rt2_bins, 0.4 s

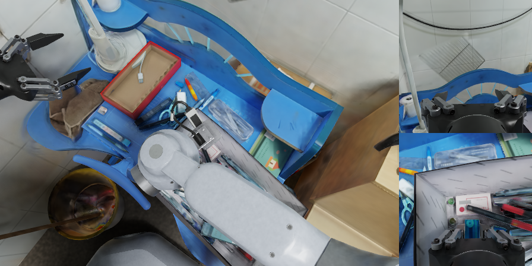R 438 81 38, 28 3 -96, -26 -96 -10, 27. L 421 323 322, 93 -27 -26, -28 -96 0, 90. Camera 289 -29 780, 27 17 -95, 56 -83 1

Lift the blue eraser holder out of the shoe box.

0 126 128 133 129 128 128 216 128 128 128 128 128 128 0
